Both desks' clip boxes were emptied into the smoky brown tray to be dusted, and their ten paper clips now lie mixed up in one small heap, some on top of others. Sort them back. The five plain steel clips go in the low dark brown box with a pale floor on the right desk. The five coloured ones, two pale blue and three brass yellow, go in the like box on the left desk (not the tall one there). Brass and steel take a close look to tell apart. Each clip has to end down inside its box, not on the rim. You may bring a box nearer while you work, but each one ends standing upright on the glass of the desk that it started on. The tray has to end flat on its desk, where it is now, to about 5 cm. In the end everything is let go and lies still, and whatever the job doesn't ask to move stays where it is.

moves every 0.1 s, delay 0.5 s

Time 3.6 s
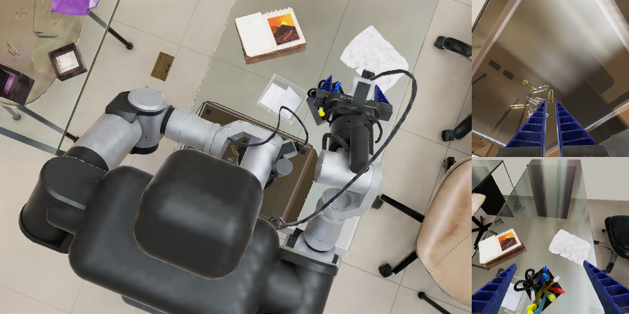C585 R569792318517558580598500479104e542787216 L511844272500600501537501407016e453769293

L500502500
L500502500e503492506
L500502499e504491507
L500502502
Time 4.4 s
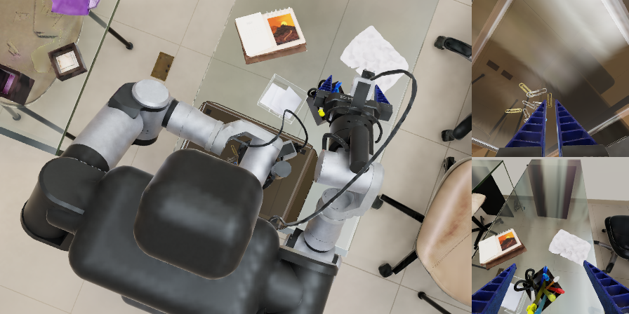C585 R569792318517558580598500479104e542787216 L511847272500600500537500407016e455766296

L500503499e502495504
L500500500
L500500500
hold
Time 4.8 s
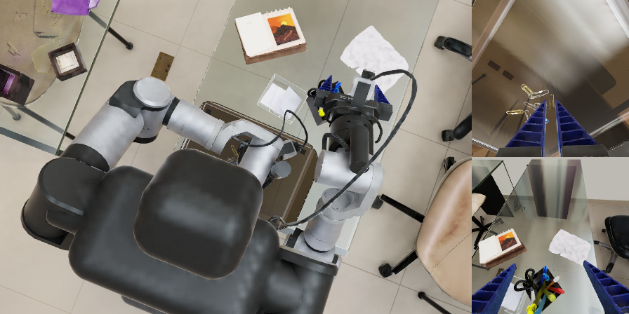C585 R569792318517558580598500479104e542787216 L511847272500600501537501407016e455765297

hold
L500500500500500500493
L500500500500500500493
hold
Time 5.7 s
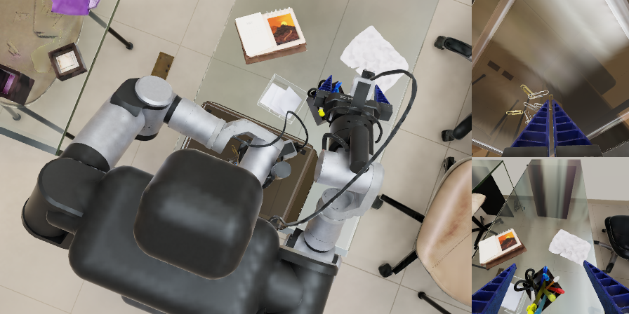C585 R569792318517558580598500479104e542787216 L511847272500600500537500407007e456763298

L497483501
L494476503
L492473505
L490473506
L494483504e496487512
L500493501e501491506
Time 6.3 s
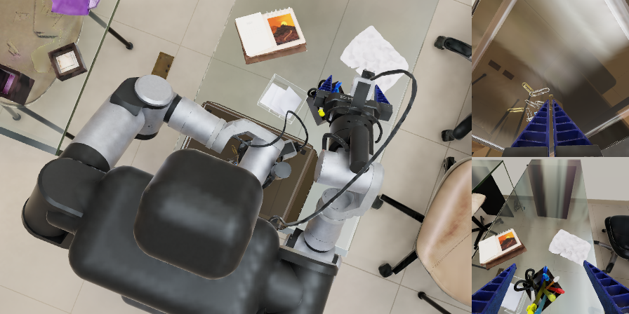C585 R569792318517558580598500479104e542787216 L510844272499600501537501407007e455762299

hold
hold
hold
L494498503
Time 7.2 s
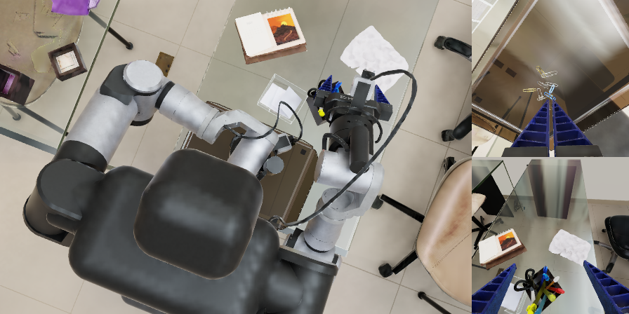C585 R569792318517558580598500479104e544787215 L505835275500600501537501407007e449756307

R494501495494496501460e531490499 L444500529500499500500
R487501490489491502460e544485506 L446499529
R472499480484486501460 L446499529499499500500
R459499471481484501460 L445500530
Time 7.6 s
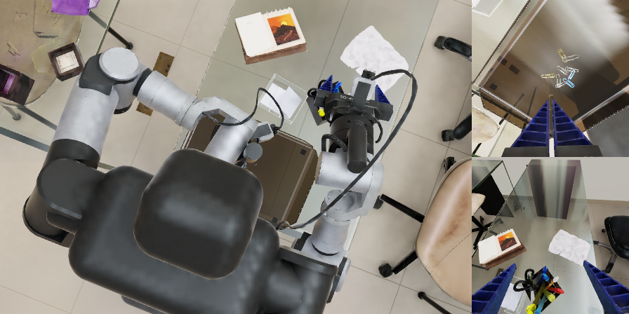C585 R569792319517558580598500479104e549786215 L491833284500600501537501407007e436753311

R449497465479482499460 L445500530500498500500e441480485
R447498462477481498472e579437525 L445500531e446479481
R450501458476480494488 L446500530500498499500
R451502458477481493500 L445500532
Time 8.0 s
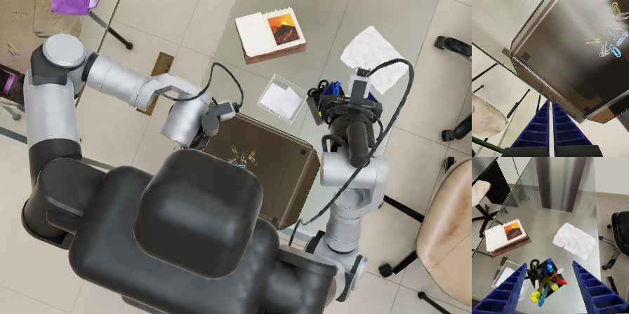C585 R560793312503573569600500494051e562779219 L465833299499600500538501408007e408744313

R453512460479482492500e511449553 L444501533500497500500
R457522462480484491500e493465551 L444501534500497501500
R469543469482487491500 L443500534
R479559477485490492500 L443500534500497500500
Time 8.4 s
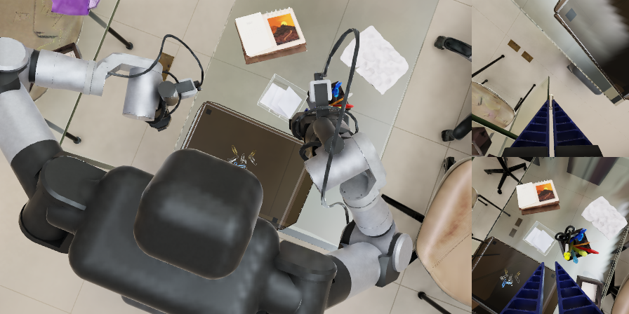C585 R539792298490589545598502519016e576765231 L445833310500600500539500408007e390735308

R490569481487494493500 L442501534500497500500
R495571484489495493500e488510503 L442501535e489495488
R499565486492498494500e493505503 L448501531e492501491
R503558490494499495500 L454502527501497501500
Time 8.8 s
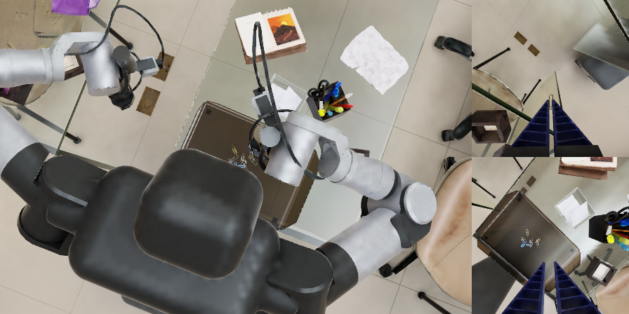C585 R518804283492598515588500547016e577753250 L420833324500600499540499408007e378724300

R504546491496501497500 L463503522
R506538491497503497500 L471503518
R507526492498503498500e500501499 L482503511
R508518493498503498500e502497501 L488502507
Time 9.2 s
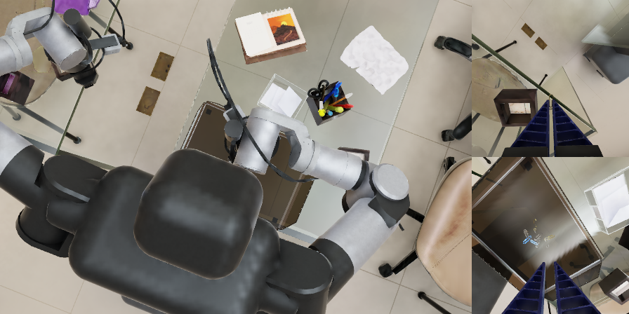C585 R512827279497600504583500555016e570759253 L401833335500600499541499409007e374721297

R510509496499503498500 L495502503
R509505497499503498500 L498501501
R509503497499504498500
R510503497499504499500
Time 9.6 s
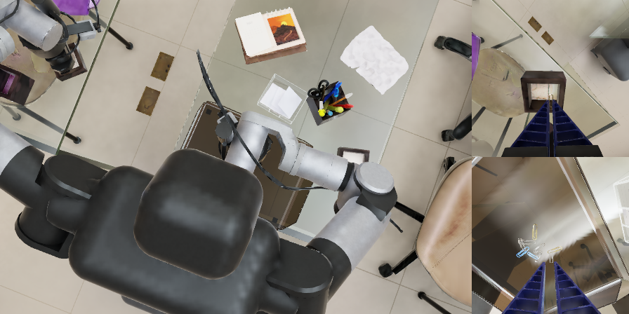C585 R510841277498600501582501557016e566762253 L388834342499600500543500410007e373722296

R510504497499503499500
R510504496499503498500
R505502496
R504501499
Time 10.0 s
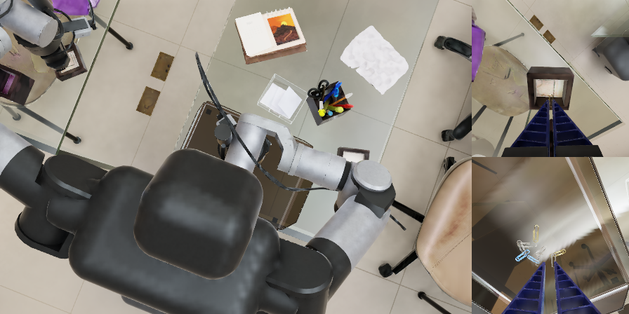C585 R510843277499600501582500557016e566762253 L387835343499600500543500410007e374723296

R503501500
hold
hold
hold
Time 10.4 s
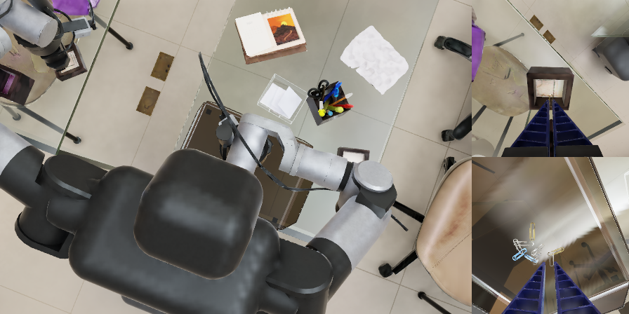C585 R512843277500600500583500555016e566762253 L387835343500600500543500410007e373723296

hold
R501501499 L500502501
R502503497 L499504502
R502504496 L499506502
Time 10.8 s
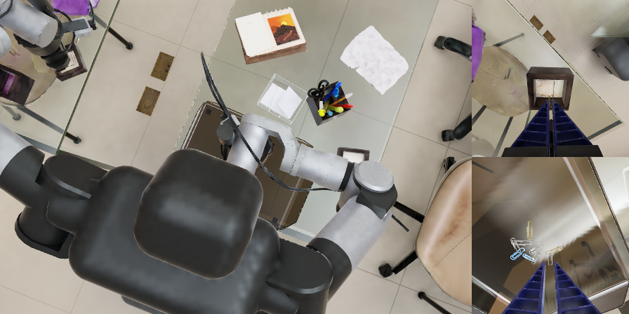C585 R512844277500600500584500555016e567762253 L387835343500600500543500410007e374723296

R501503496 L499504502
R499502498 L498504501
R499502500 L497505501
R499503500 L498506501
R499503500 L498505501
R499502499e501497503 L498505500
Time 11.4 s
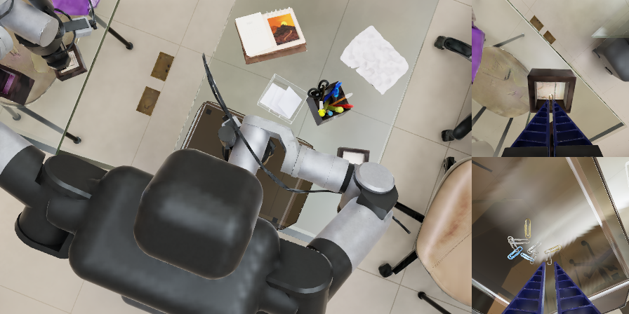C585 R513845276501600500584500555016e567762252 L387837344500600500543500410007e374725297

R499502499e501497503 L498506499
R501502501 L498507499
L498504499
L498504499
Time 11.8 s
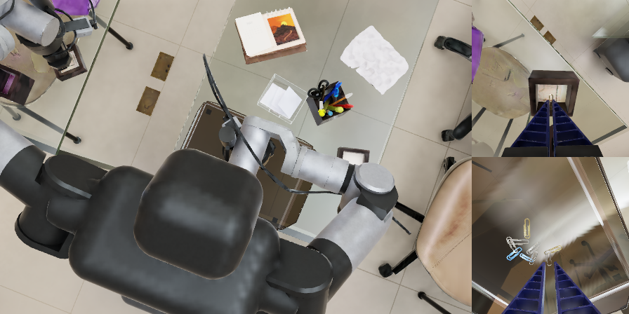C585 R513846276501600500584499555016e567762252 L387838345500600500543500410007e375726297

R499501500 L498505499
L498507499
L498505499
R500502500 L498502499
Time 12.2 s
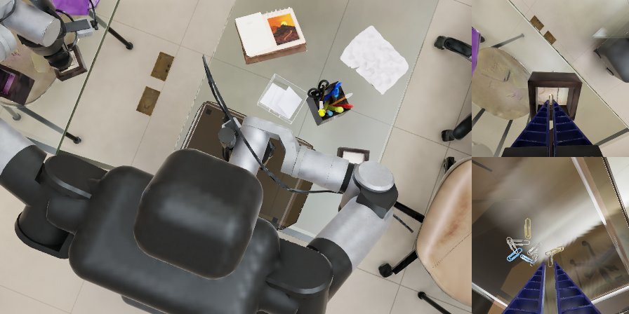C585 R513846275500600500584500555016e567761253 L387840345500600500543500410007e375728298

R500502500
R500502499
R499502499
R499503499
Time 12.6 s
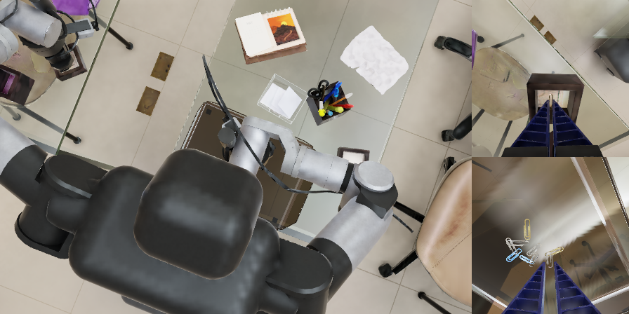C585 R513846275500600500584500555016e567761252 L387842345500600500543500410007e376729298

R500503500
R500500500 L500500500
hold
R500499500
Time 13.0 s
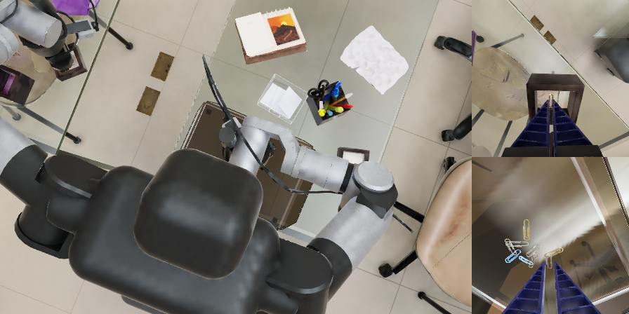C585 R513847276500600500584500555016e567762252 L387842345500600500543500410007e376729298

hold
R500499500500500500492 L501500500500500500508
R500500500500500500492 L500500500500500500508
L500500500500500500506
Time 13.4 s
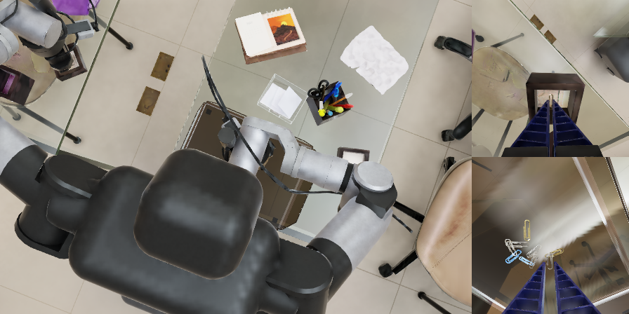C585 R513847276500600500583500555016e567762252 L386842345500600500543500410007e376729298

hold
hold
hold
hold
R500496500 L500496500
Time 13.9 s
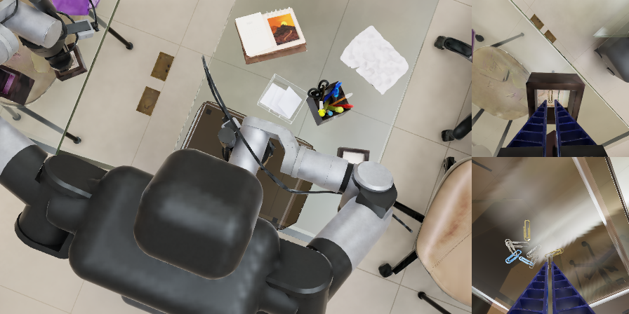C585 R513847276500600500583500555008e567762252 L386842345500600500543500410014e376729298

R500492500 L500492500
R504483499 L501484500
R507476497 L502479501
R510474497 L502479502
R512474497 L501481501
R508484498 L501489501
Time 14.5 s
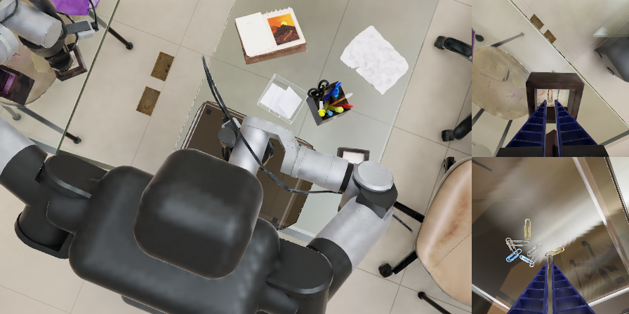C585 R513846275500600500583500555008e568761253 L386841344499600500543500410015e375728298

R501495500 L501496501
hold
hold
hold
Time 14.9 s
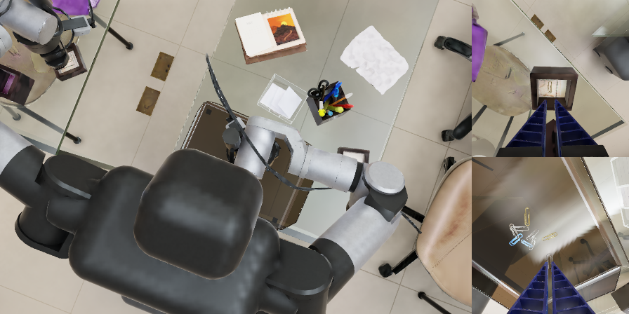C585 R518835274500600500584500555008e572757252 L386833344499600500543500410015e374723297

hold
R508498500 L508500497500504500500
R515496500 L514500493500507500500
R533496500500497500500 L532500483500511499500
R547496499500495500500 L544500475500514500500
R561498499500493500500 L558501469500518499500
R563499499500490501500 L561501466500519499500
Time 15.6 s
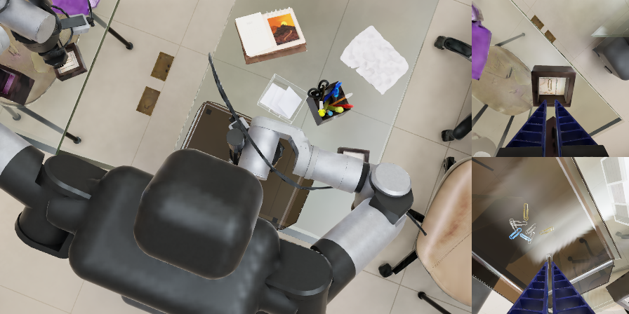C585 R519834274500600500583500555008e575754250 L387833344499600500541500409015e374722296

R566500499500486500500 L563501464499521499500
R566500499500482499500 L563500465499523499500
R560500499500480499500 L563500466499524499500
R553501499500478500500 L562500466500524500500e523534514
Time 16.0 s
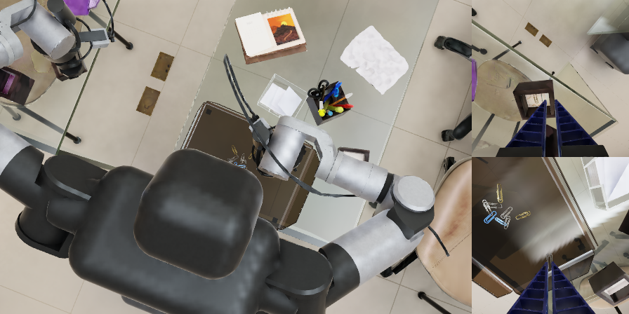C585 R540833274500600500577500564008e586745240 L406832334499600501521501402015e375723298

R542503499500478500500 L561499466500525500500e529538515
R535504498500479499500e504494485 L562499465499525499500
R522504498499485500500e502499490 L561499467500525499500
R514503499500491500500 L561500467500525499500
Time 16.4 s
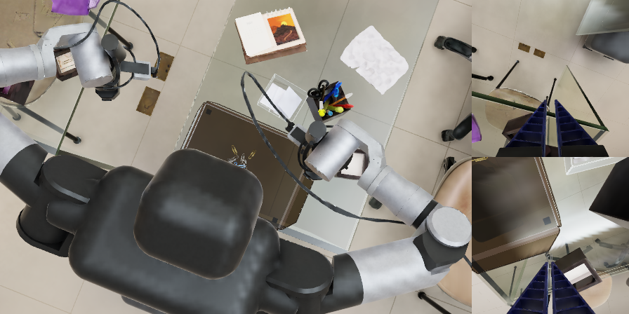C585 R562833274500600500559500581008e594735230 L428833323500600500493500400015e380729302

R506501501500495500500 L560500467500525500500
R503500499 L559500469501524500500
L559503469501522500500e564523501
L559505469500520500500e565520495
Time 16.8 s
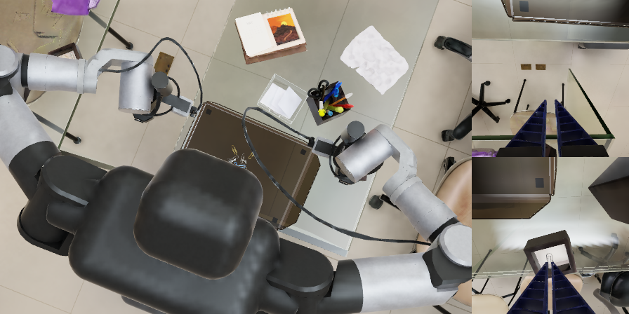C585 R576834273500600500532500595008e597731224 L453833309500600500459500409015e395743308

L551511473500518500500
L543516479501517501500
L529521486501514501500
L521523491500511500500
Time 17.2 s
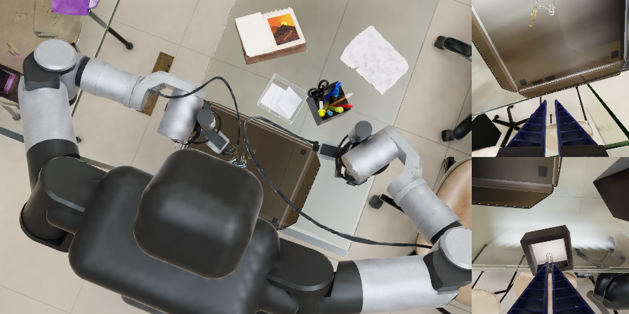C585 R578834273500600500528500596008e597730223 L482833293501600500428501431015e422754311

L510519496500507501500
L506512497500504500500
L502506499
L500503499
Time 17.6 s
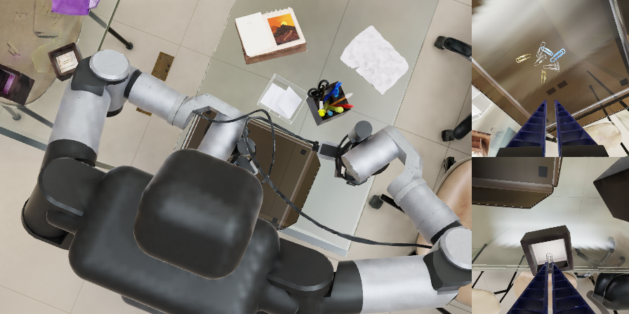C585 R578834273500600500528500596008e597730223 L497838285501600500415501448015e438758309

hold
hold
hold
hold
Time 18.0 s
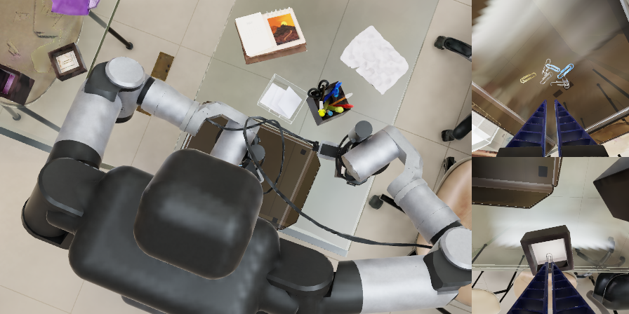C585 R578834273500600500528500596008e597730223 L500843284501600500411501454015e443760306

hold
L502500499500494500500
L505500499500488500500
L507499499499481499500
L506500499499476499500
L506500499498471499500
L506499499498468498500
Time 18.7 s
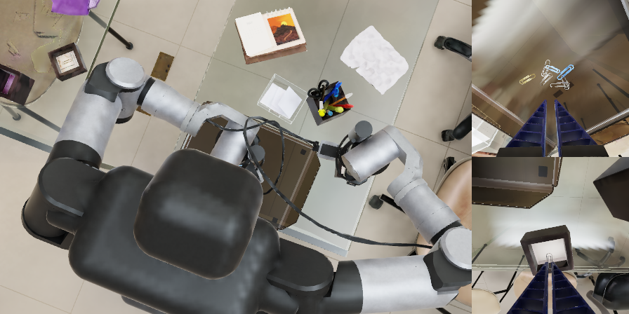C585 R578834273500600500528500596008e597730223 L500844284501600500413501451015e443761306

L506499500499465498500
L506500498498464498500
L506500498498462497500
L505499499499461497500
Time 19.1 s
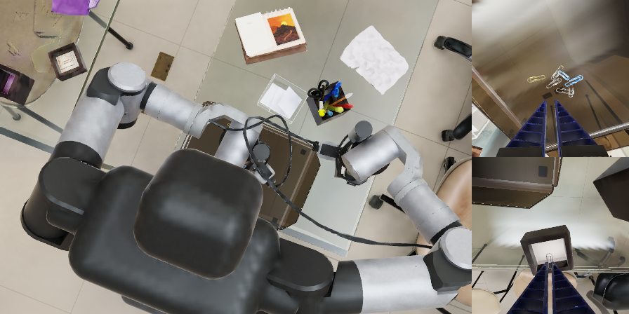C585 R578834273500600500528500596008e597730223 L503844283502600499434501425015e443764303

L506499497500462497500e499507493
L507499497500462497500e500505494
L506499498501464497500
L505499498501465497500
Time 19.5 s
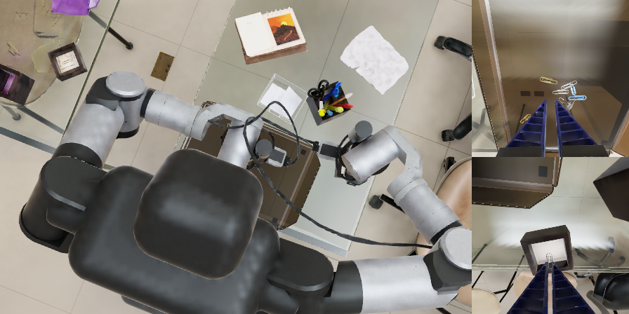C585 R578834273500600500528500596008e597730223 L505844283507600500482501402015e442768300

L506499497500468497500
L506499497500470498500e506502495
L506500498501474499500e509497500
L506501500502479499500
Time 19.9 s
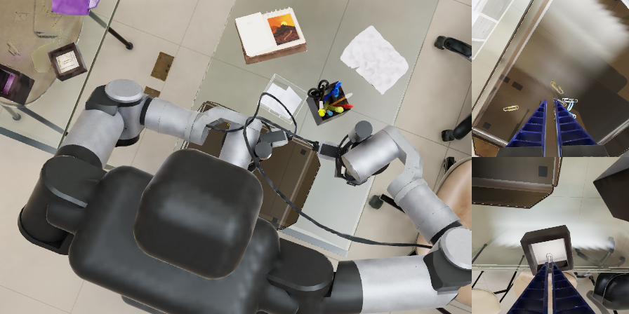C585 R578834273500600500528500596008e597730223 L508844283509599505538501408015e442772296

L505501500501487499500
L504501499500492500500
L503500500500495500500e506492507
Le504492509
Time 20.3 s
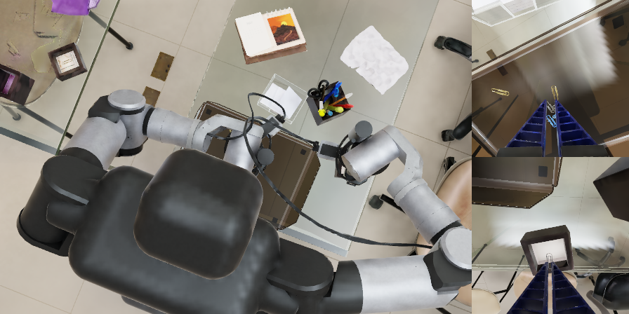C585 R578834273500600500528500596008e597730223 L511844281509599511577500436015e444775291

L499499504
hold
hold
hold
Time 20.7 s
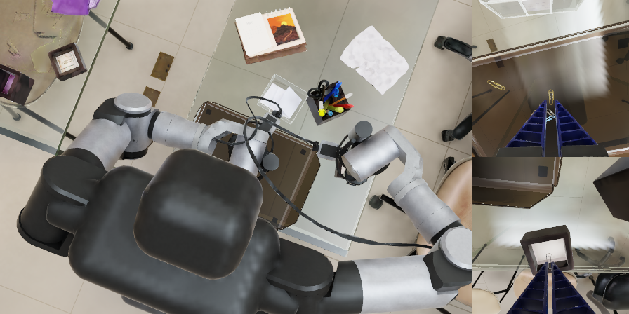C585 R578834273500600500528500596008e597730223 L512845280508599512583500445015e446774291

hold
hold
hold
hold
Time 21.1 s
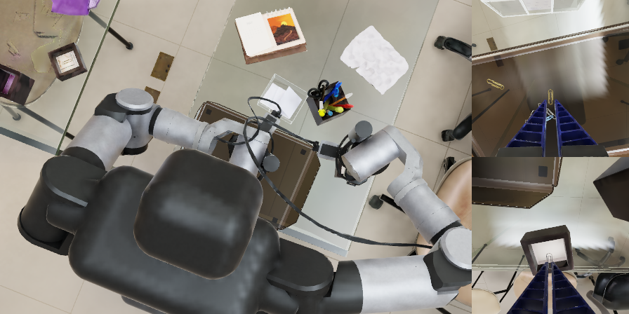C585 R578834273500600500528500596008e597730223 L512845281508599513583500445015e446773292

R501502499 L501502500
R502504498 L501503500
R502506497 L500504500
R501504497 L500503499e505490510
R501504497 L500503499e505488512
R501505497 L500502503
R502506496 L499503501
R501504497 L499502500
R500505498 L499502500e504493506
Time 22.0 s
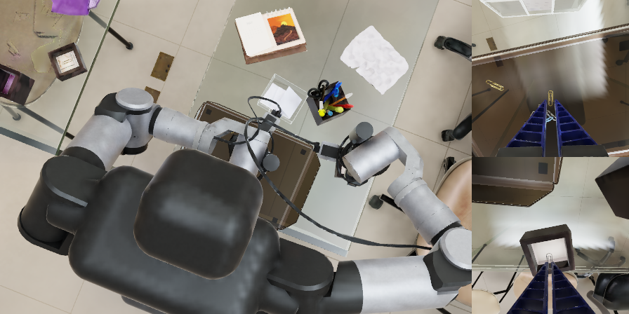C585 R579836273500600500528500596008e597731222 L512846280508599512584499445015e447772294

R500506499 L499503501e504491508
R499506499 L500502503
R499506499 L500502500
R499507500 L500502499
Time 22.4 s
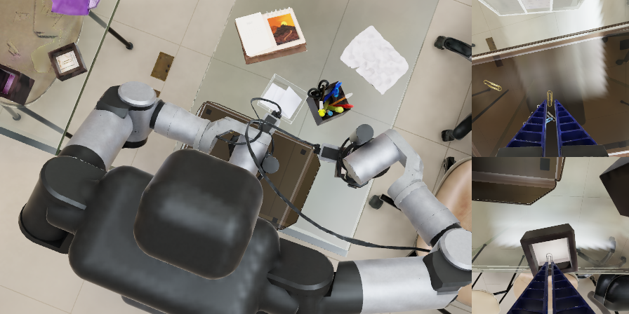C585 R579837272500600500528500596008e597731222 L512846281508599513583500445015e448770296

R500506499 L500502499
R500506499 L500502499e503494505
R499506499 L500503498e504493505
R499506500 L499502501
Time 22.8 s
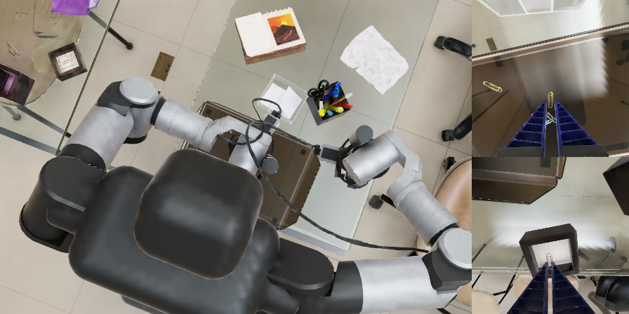C585 R579839272500600500528500596008e597732222 L512847281508599513583500445015e448768297

R499504500 L499502500
R500502499 L499502500
L499503500
R500500500 L500500500
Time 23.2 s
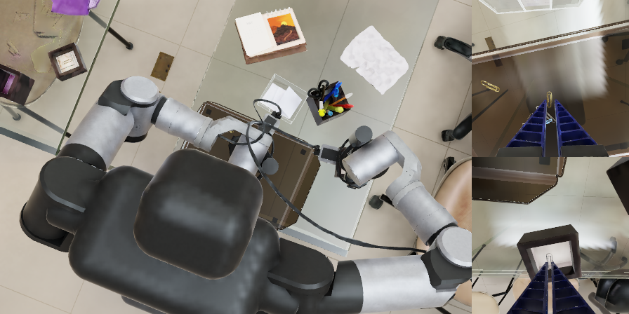C585 R579841272500600500528500596008e597733222 L513847281508599513583500445015e449767298

hold
hold
hold
R500500500500500500507 L500501500500500500493
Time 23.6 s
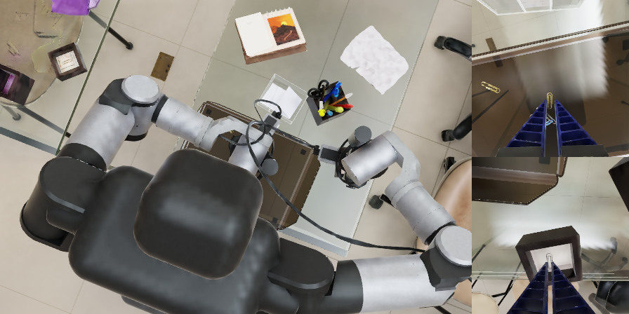C585 R579842272500600500528500596008e596734223 L513847281508599513583500445015e449767298

R500500500500500500507 L500501500500500500493
R500500500500500500505
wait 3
R500496500 L499496500
R500492500 L499492500
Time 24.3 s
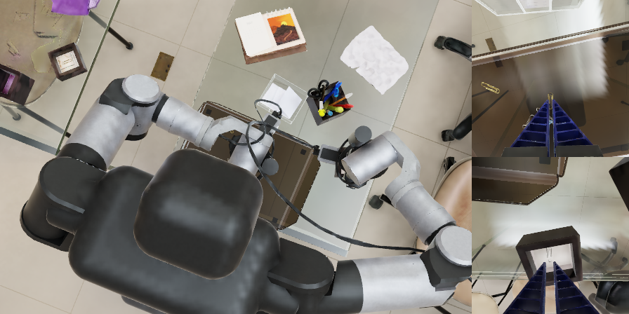C585 R579842272500600500528500596014e596734222 L513847281508599513583500445007e449766299

R499485501 L498483501
R499480501 L496475503
R499479502 L492472505
R499481502 L491472506
R498489501 L495482503e496487512
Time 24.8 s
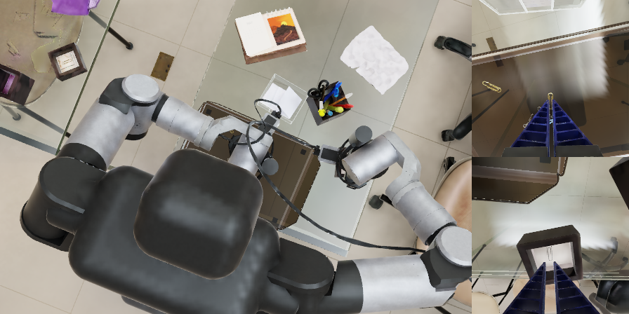C585 R580841271500600499528500596014e597733222 L512846281508599513583501445007e449766300

R499496501 L501493500e501491507
L502498500
hold
hold
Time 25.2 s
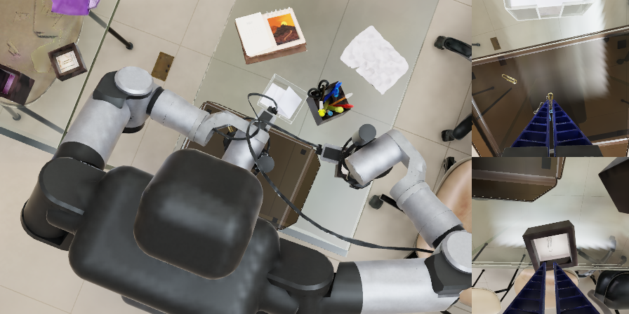C585 R580833271500600499528501596014e598729221 L508837283507599513583501445007e447763303

L494497503
L487495506500502499500
L469495515500503500500
L455496521499504500500e452486518
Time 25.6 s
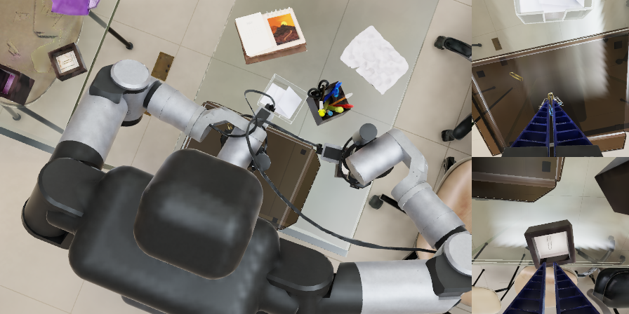C585 R579832272500600500528500596014e598728221 L508835283508599513583501445007e444760306

L445497526500504500500e438482516
L440499527500505500500
R493501501500506500500 L438500527499506500500
R486501501500511500500 L438500528499505500500
R467501504500516500500 L439500528500505499500
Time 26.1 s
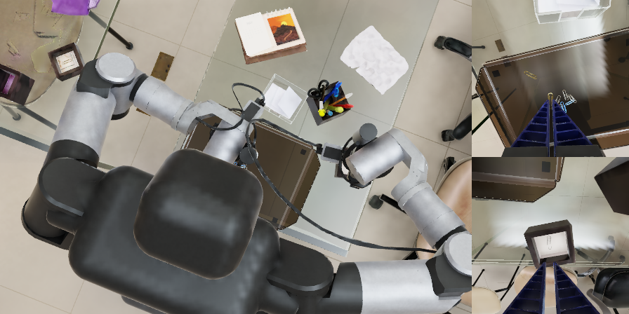C585 R579832272500600500528500596014e598728221 L496833290509599513582500442007e433757309

R454501506500521500500 L439500528500505500500e437470480
R443501508501523501500 L438500528500505500500e444468476
R443500508501526500500 L439500529500505500500
R441500508501529501500 L437501531500505500500
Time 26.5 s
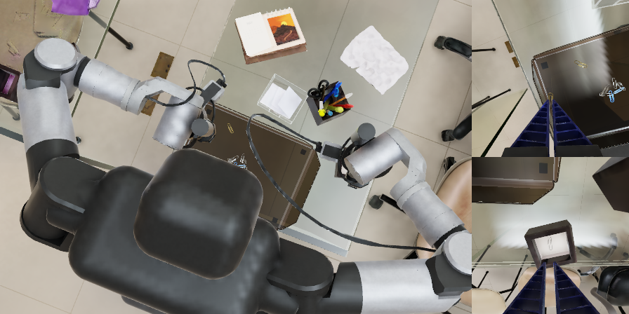C585 R577832272500600500537500593014e597730223 L471833302510599512577500436007e406747311

R442500508501531501500e476537526 L437501532500505500500
R443500507500532500500e471538525 L435502531500504501500
R441501506500532501500 L436501531500504501500
R443503507500531501500 L435502532500504501500
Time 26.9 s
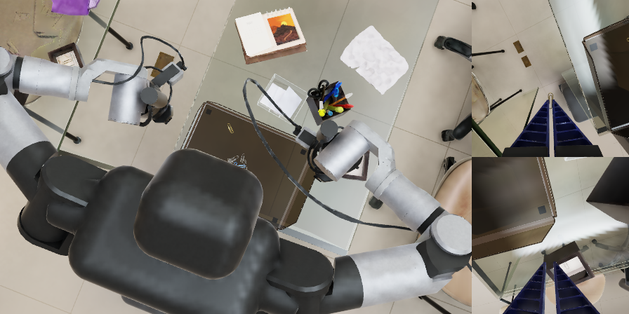C585 R556833274501600499568500573014e592739231 L446833314511599511570500429007e384733304

R444505507500531500500 L434502533501503501500
R451513506500529500500 L440503529501502501500
R458519504500527501500e470517514 L446504526500502501500
R472523500499523500500e479511508 L458506520500502501500
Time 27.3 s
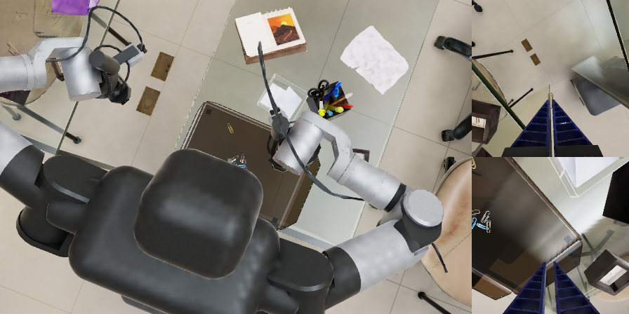C585 R529833277500600500596500527014e579754243 L418833328513599509562499422007e373719296

R481522502500519499500 L467507517501502501500
R489517501500514500500 L480506510e498512498
R493511499499508500500 L486505506e498510498
R497505500499504500500e498499503 L494503502
